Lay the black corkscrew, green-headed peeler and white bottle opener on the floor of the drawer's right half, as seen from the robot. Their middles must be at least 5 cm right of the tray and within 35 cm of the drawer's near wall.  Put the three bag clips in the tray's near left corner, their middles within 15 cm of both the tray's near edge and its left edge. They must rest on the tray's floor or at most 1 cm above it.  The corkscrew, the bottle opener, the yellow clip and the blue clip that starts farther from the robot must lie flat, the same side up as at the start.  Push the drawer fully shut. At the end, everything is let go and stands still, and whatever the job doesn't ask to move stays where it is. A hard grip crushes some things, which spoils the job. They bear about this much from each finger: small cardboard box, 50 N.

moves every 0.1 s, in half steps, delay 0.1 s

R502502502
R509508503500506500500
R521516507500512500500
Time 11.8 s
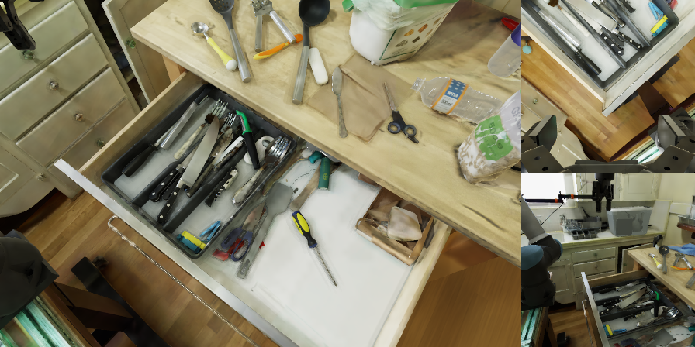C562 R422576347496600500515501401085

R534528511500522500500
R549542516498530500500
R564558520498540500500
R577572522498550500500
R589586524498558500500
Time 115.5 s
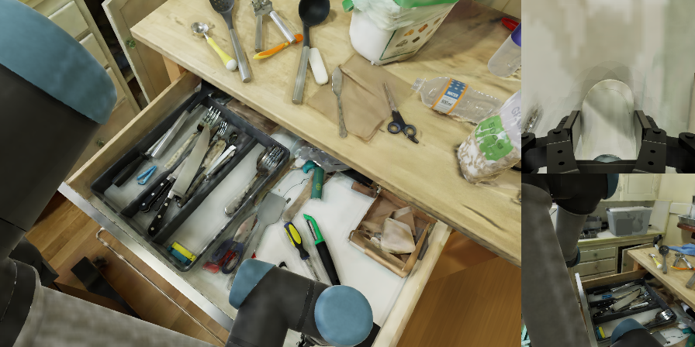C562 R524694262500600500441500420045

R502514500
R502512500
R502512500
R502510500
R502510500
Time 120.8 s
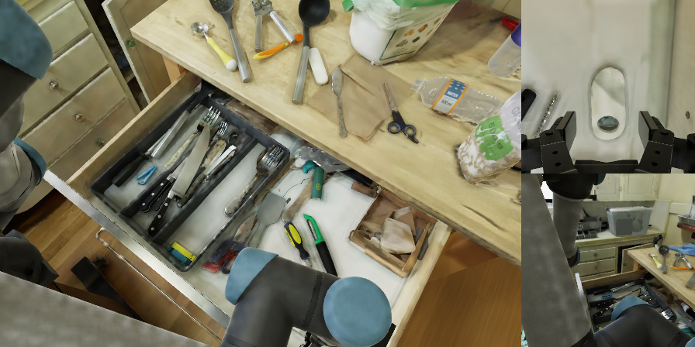C562 R524677261500600500440500420054

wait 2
R486502516
R453508558499500504500
R402516617495500507500
R340522676491498510500
R357518655493498507500
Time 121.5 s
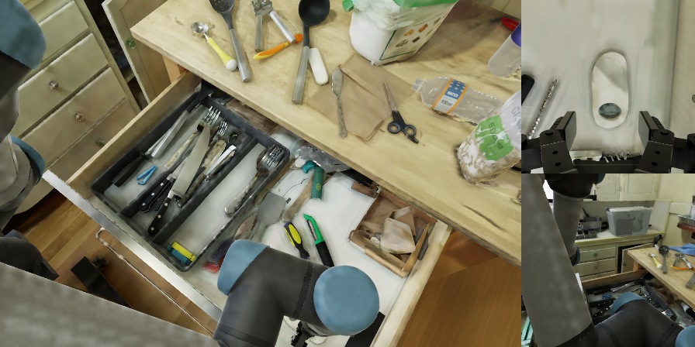C562 R516679270498600499440498420054

R308522679489498508500
R263522685487498508500
R301516648489498506500
R266516646487498506500
R326510601490498504500
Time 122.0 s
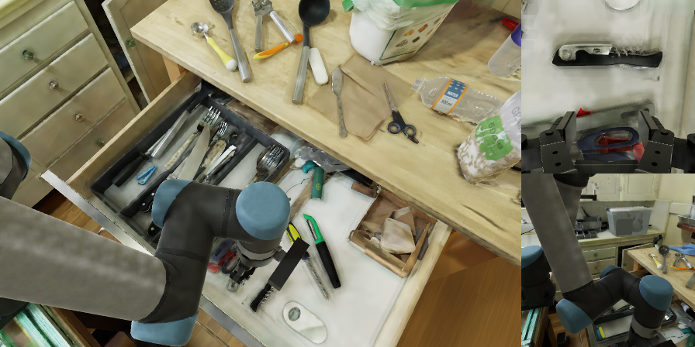C562 R486683296493600494441491419054

R305510595488498504500
R304508581488498502500
R328506565490498502500
R374502545494498501500
R423500527
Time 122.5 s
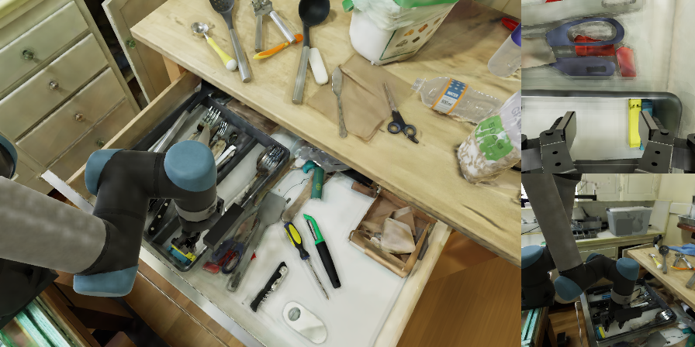C562 R458685308490599488443485420054

R460498515
R483496507
R495496505
R500496502
R502496502
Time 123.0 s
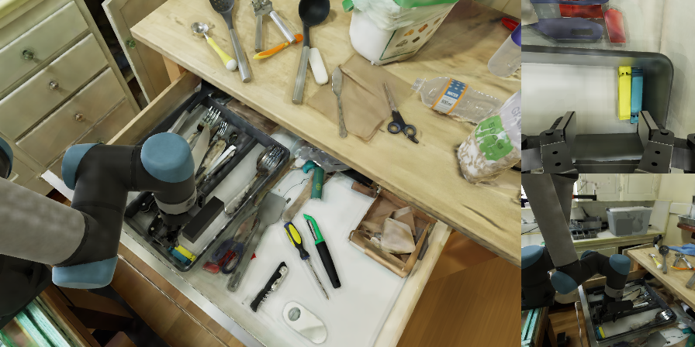C562 R453685310490599488443484419054

R504498501
hold
hold
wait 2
R499512494500500500484
R494522491500498500484
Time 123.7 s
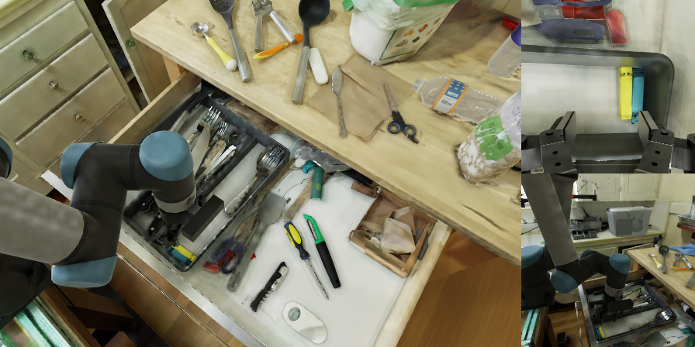C562 R453685310491599488443485419054

R492532487500498500484
R487540484
R485544482498498500493
R485548480
R483548481498498502500
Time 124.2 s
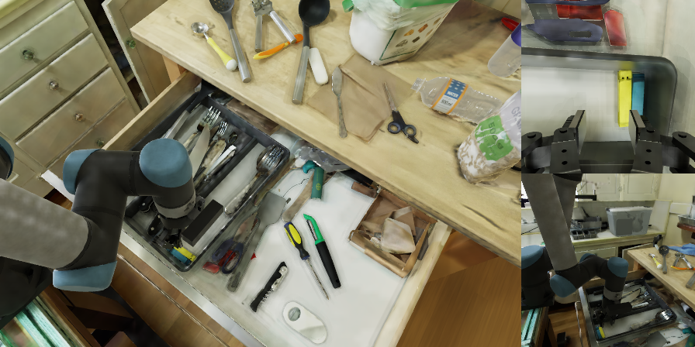C562 R452689308492599487444485419038

R485542482
R488536486
R488532490
R491526493
R493522495
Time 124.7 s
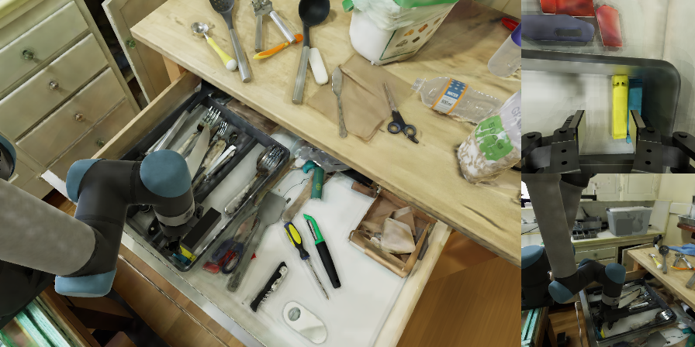C562 R451695307491599487444484418038

R493520497
R493518497
R498514500
R501512504
R506508511
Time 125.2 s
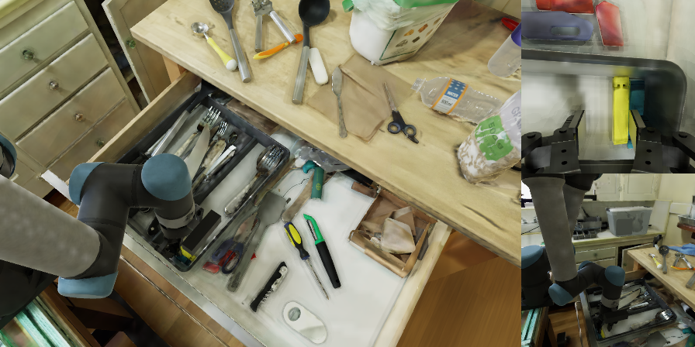C562 R451697306491599487444484418038

R509506517
R511504520
R512504522
R514504524
R514504526
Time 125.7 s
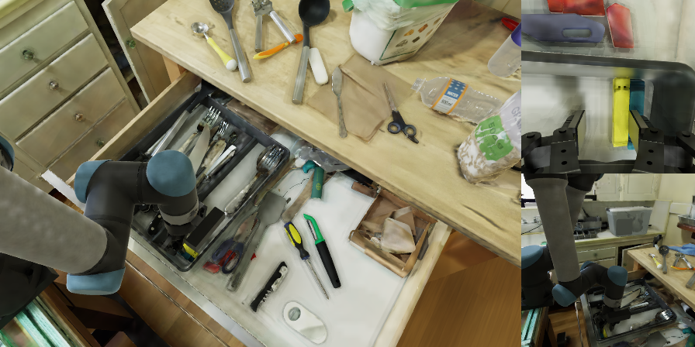C562 R453697309491599486444484419038

R514504526
R514504526
R509504521
R489486498511500494500
R469468473522500488500
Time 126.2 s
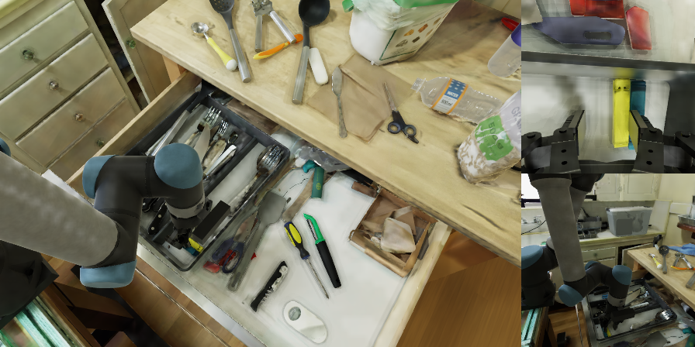C562 R456697312492599486444484418038

R467468471520500489500
R471474474516500489500
R481484485511500494500
R489492492506500497500
R493496497
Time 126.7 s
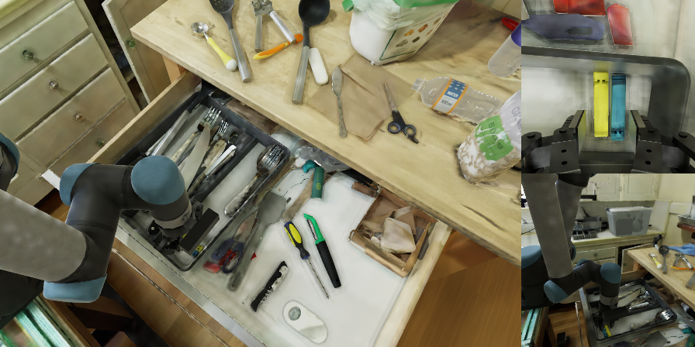C562 R452693308497600495444494417038

R496498499
hold
hold
hold
hold
